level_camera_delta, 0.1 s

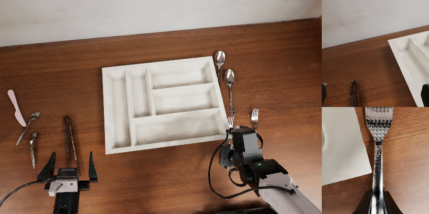R 248 741 89, 4 94 33, 99 1 -13, 13. L -239 588 55, -7 14 99, 98 21 4, 94. Camera 756, 1 95 32, 100 -1 0

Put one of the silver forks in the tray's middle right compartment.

R510482499500500499487 L500500500
